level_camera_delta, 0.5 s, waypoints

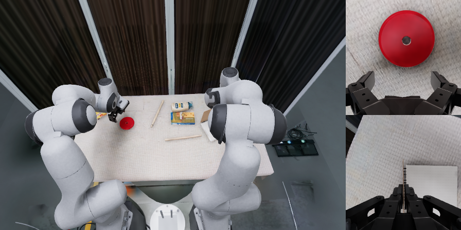R 325 977 744, 19 97 18, 40 9 -91, 3. L -351 1085 723, 0 100 1, -43 1 -90, 84. Camera 1137, 0 83 56, 100 0 0

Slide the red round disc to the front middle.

R500500500500500500497 L500497496499501500499
